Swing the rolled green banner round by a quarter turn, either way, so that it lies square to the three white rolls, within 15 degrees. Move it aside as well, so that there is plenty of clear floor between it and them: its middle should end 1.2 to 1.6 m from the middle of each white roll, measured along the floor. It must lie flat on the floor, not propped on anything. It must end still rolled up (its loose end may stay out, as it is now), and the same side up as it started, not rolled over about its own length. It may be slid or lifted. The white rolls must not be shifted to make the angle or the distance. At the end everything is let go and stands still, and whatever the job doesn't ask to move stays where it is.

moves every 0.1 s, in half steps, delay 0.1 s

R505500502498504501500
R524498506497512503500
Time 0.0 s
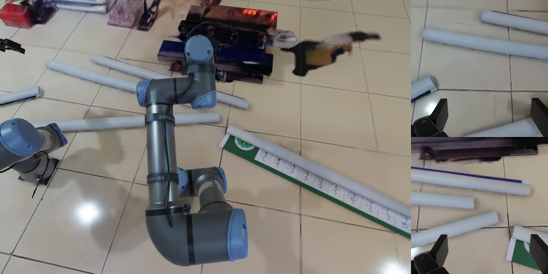C561 R498679422508587549598503479087 L292680463511588546598497482088

R550496513494526507500
R582494519491540510500
R609498523488554513500
R638504521485564516500
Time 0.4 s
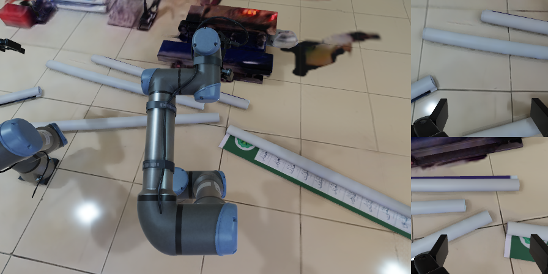C561 R508678424513589543592506461087 L292680463511588546598497482088

R666512515485572518500
R692520501484580521500
R715534482484584521500
R732548459485588523500
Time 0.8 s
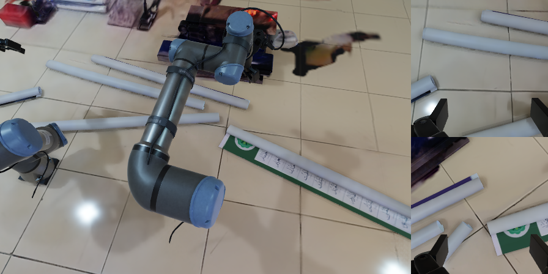C561 R539681426518595527564509423087 L292680463511588546598497482088

R739562432488588524500
R740572404489590523500
R730580378489586523500
R712586359491582522500
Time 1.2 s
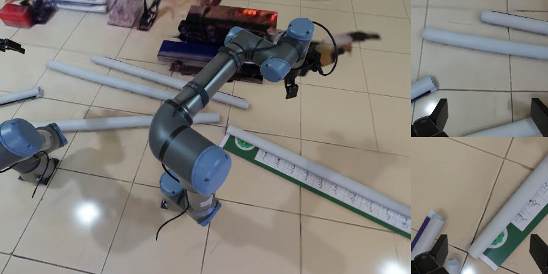C561 R583692413514599509511508401087 L292680463511588546598497482088

R687588349495574521500
R656584352496566517500
R621572367497554514500
R586558393496540512500
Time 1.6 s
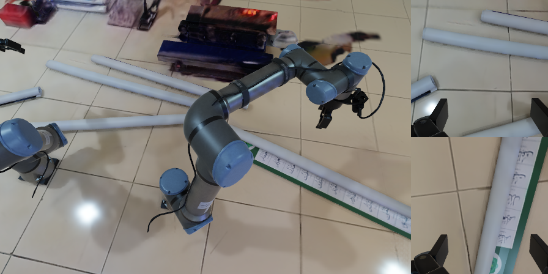C561 R615707386504600501465503406087 L292680463511588546598497482088

R551536432498524507500
R522518468499510503500
R506504493
hold
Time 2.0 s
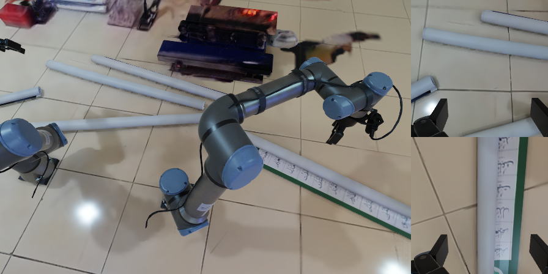C561 R624713375500600500452500412087 L292680463511588546598497482088

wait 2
R511526496
R542588487
R574670468
R590732449500502500500
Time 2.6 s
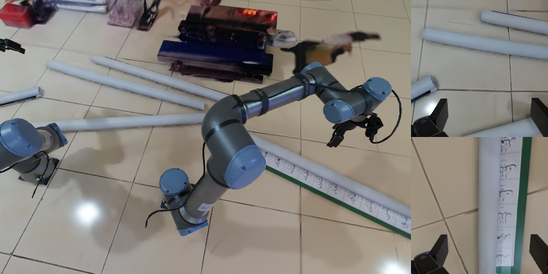C561 R629722374500600500452500412087 L292680463511588546598497482088

R579750437
R555724435
R529656451
R510574475
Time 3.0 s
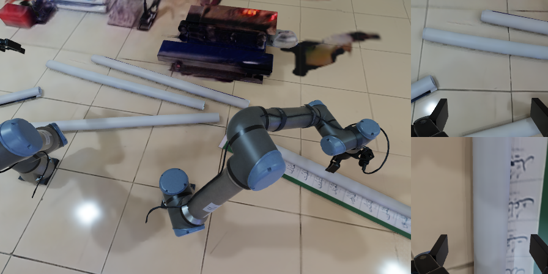C561 R642763363501600500451500413087 L292680463511588546598497482088

R502520493
hold
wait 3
R500512500501502502500
R500522500
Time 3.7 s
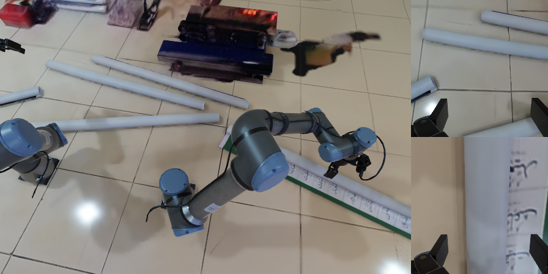C561 R643769361500600500451500413087 L292680463511588546598497482088

R501528502499504503500
R501524502
R500516500
R501514502
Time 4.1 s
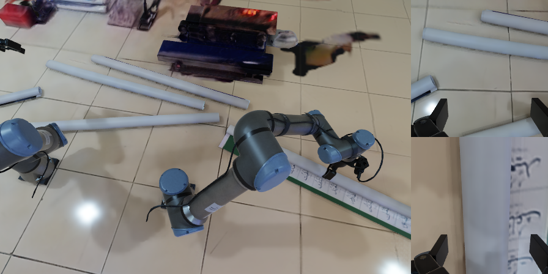C561 R643774361499600500450499414087 L292680463511588546598497482088

R501516502
R501520502
R499518503
R498516501
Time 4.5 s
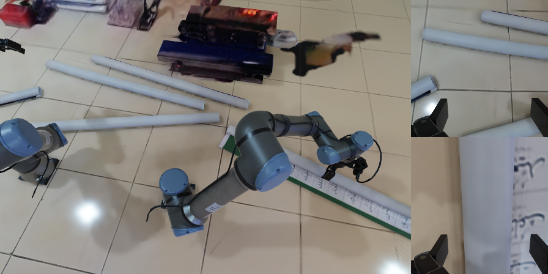C561 R643776361499600500450499414087 L292680463511588546598497482088

R498514501
R501512502
R501512502
R501512502
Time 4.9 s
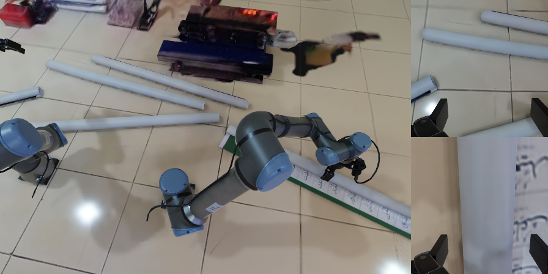C561 R643779361499600500450499414087 L292680463511588546598497482088

R501510502
R498510501
R498508501
R498508501
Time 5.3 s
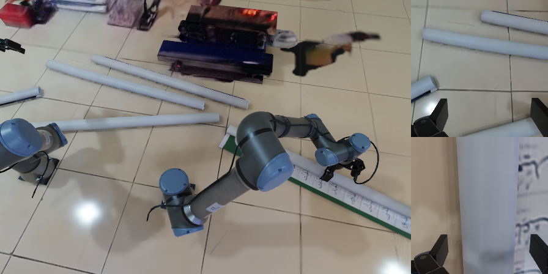C561 R643780361499600500450499414087 L292680463511588546598497482088

R501506502
R501506502
R501506502
R501506502
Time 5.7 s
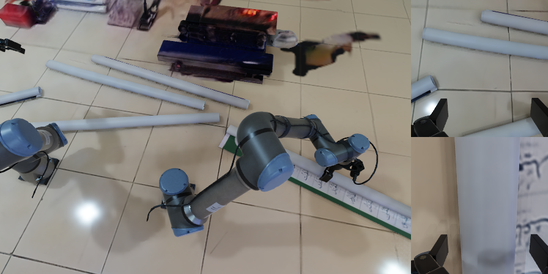C561 R643781361499600500450499414087 L292680463511588546598497482088

R501506502
R498508501
R498508501
R499508503
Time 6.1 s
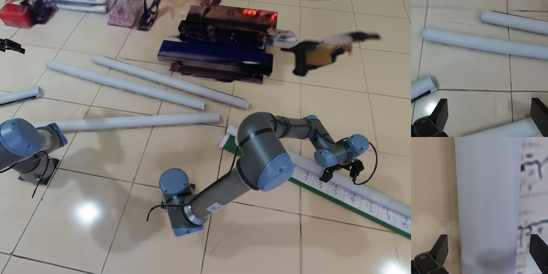C561 R643782361499600500450499414087 L292680463511588546598497482088

R501506502
R501504502
hold
hold
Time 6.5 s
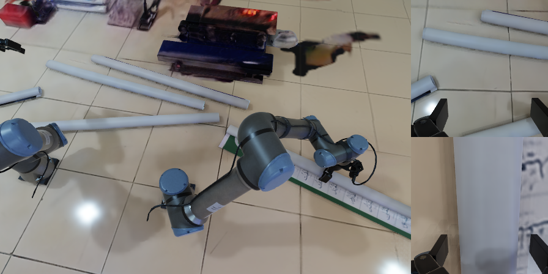C561 R643783361499600500450499414087 L292680463511588546598497482088

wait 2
R500500500500500500460
R500500500500500500460
R500500500500500500460
R500500500500500500460
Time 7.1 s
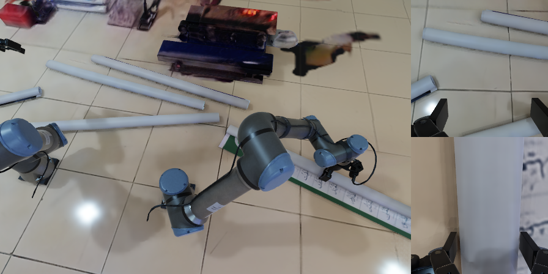C561 R643783361499600500450499414063 L292680463511588546598497482088

R500500500500500500460
R500502500500500500460
R500502500500500500460
R500502500500500500460
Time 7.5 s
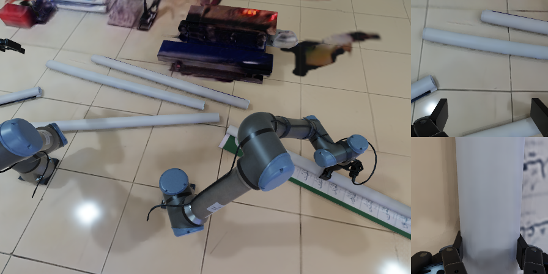C561 R643783361499600500450499414054 L292680463511588546598497482088

R497500499
R497500499
R499502498
R499500498
R497476499
R497450499
R500418500
R503404501
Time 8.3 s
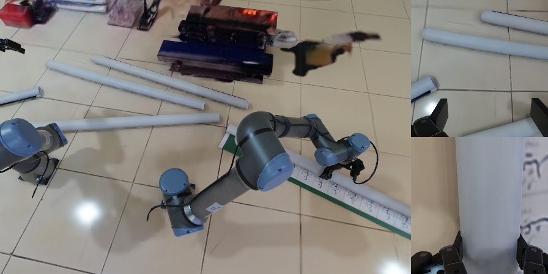C561 R642779361499600499450499414054 L292680463511588546598497482088

R503432501
R503468501
R503494501
R500496500
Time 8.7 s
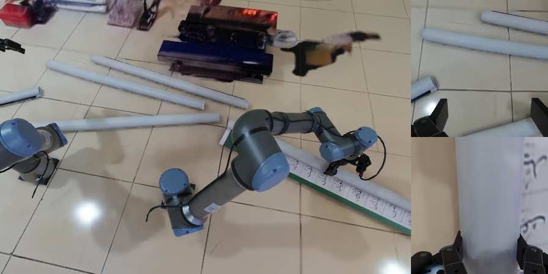C561 R642769361499600499450499414054 L292680463511588546598497482088

R500496500
R500496500
R502496499
R500496500
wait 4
R511500483500508500490
R539502432500530500490
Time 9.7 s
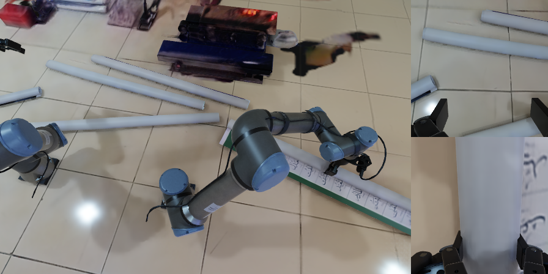C561 R643768361499600500449499414054 L292680463511588546598497482088

R573504358500558500490
R594512284500584500490
R593514228500600500490
R578520194500608500490
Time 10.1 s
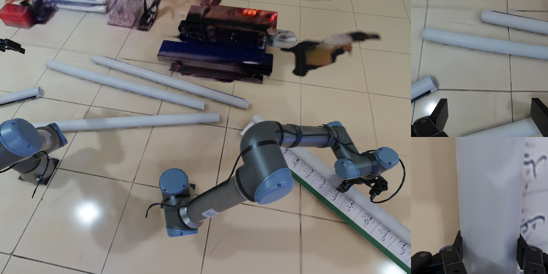C561 R656768334500600500421500439054 L292680463511588546598497482088

R540514297500570500490
R522516302500568500490
R508516297501568502490
R505518255500580500490
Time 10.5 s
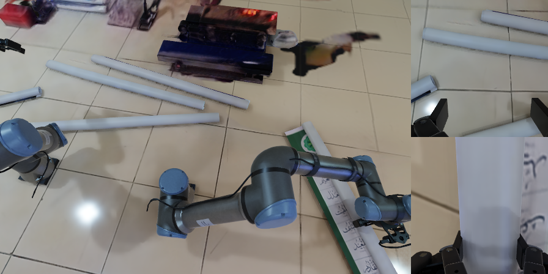C561 R664771292500600500401500485054 L292680463511588546598497482088

R493516343500550500490
R493510430500522500490
R497506482
R497506499
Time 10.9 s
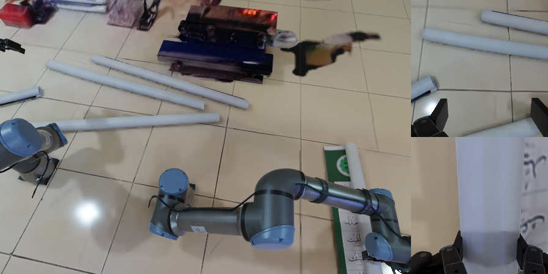C561 R664772265501600500401501515054 L292680463511588546598497482088

R498506501
R498504501
R500502500
hold
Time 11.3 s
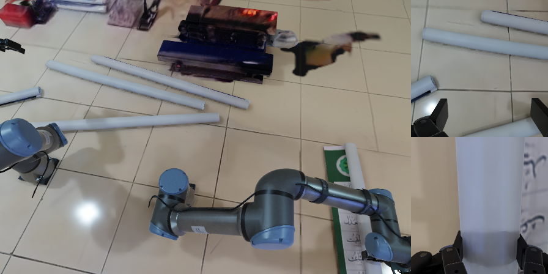C561 R663773265500600500401500515054 L292680463511588546598497482088

R500510500
R500516500
R500520500
R499520498
R499518498
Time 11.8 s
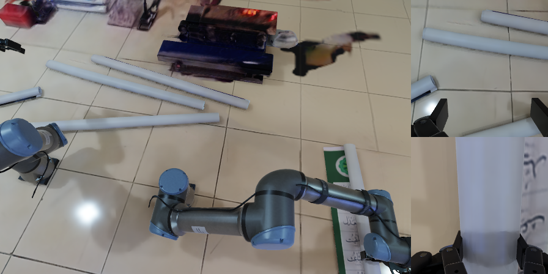C561 R663775265500600500401500515054 L292680463511588546598497482088

R499518498
R498516501
R498514501
R498512501
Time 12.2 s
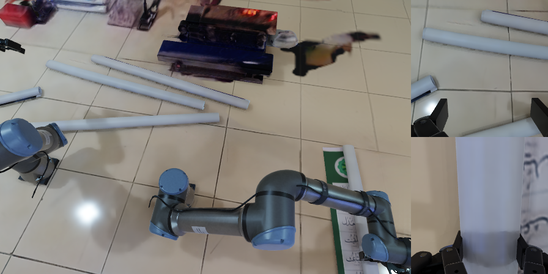C561 R663778265500600500401500515054 L292680463511588546598497482088

R500510500
R500510500
R500510500
R500508500
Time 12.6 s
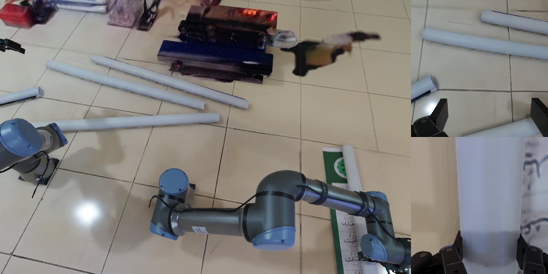C561 R663779265500600500401500515054 L292680463511588546598497482088

R498508501
R500508500
R500508500
R500508500
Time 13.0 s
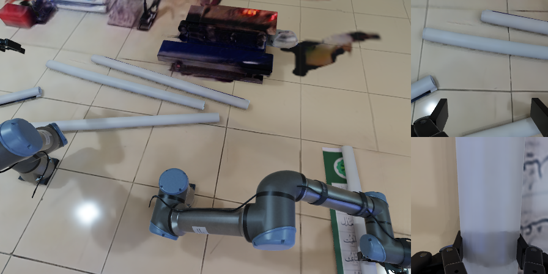C561 R663781265500600500401500515054 L292680463511588546598497482088

R500504500
R500506500
R500506500
R500508500
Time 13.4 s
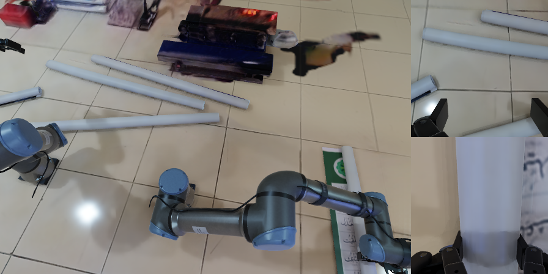C561 R663782265500600500401500515054 L292680463511588546598497482088

R500506500
R500508500
R498506501
hold
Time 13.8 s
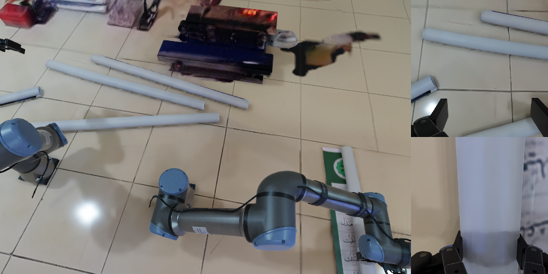C561 R663783265500600500401500515054 L292680463511588546598497482088

hold
hold
hold
R500498500498500501534
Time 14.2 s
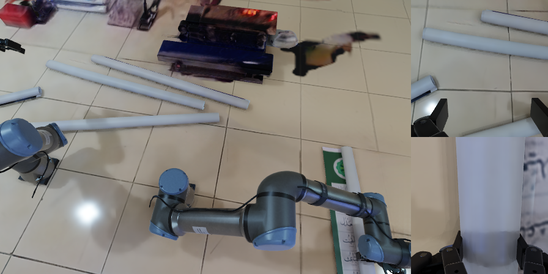C561 R663783265500600500401500515054 L292680463511588546598497482088

R500498500498500501534
R500498500501500502534
R501496502500500500525
R502484499500500500513
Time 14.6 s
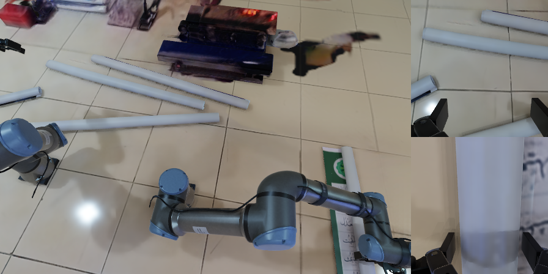C561 R663783265500600500401500515080 L292680463511588546598497482088

R497476497
R503432501
R503402501
R504378500
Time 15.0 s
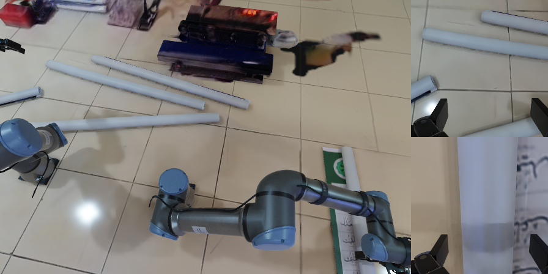C561 R663776265499600500401499515087 L292680463511588546598497482088

R503374501
R503378501
R501382502
R501426502
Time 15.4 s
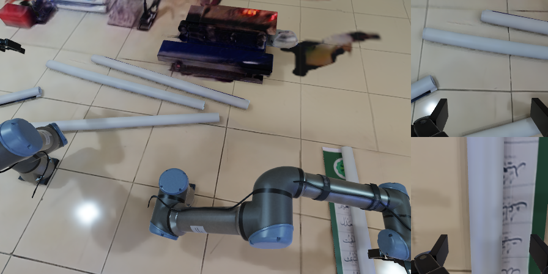C561 R663755265499600500401499515087 L292680463511588546598497482088

R501464502
R501496502
hold
hold
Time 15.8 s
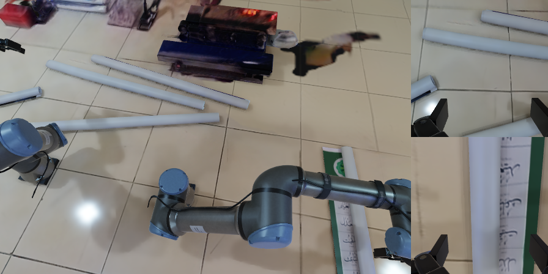C561 R663748265499600500401500515087 L292680463511588546598497482088

hold
hold
hold
hold
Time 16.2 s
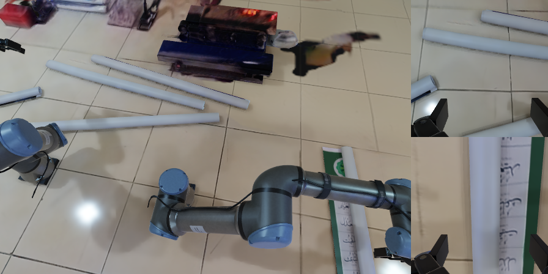C561 R663748265499600500401500515087 L292680463511588546598497482088

hold
hold
hold
hold
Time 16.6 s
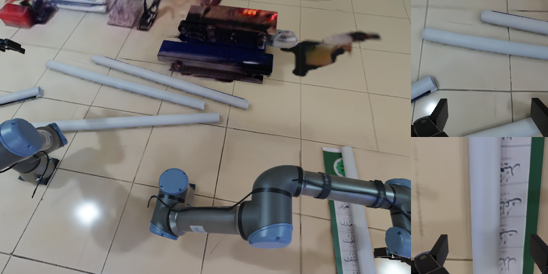C561 R663748265499600500401500515087 L292680463511588546598497482088

hold
hold
hold
hold
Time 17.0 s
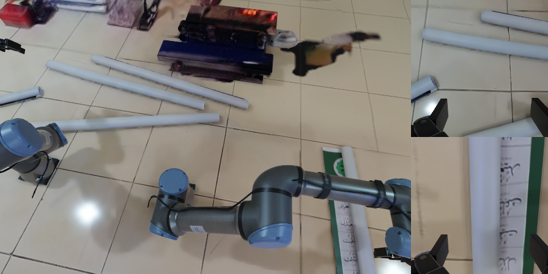C561 R663748265499600500401500515087 L292680463511588546598497482088

done
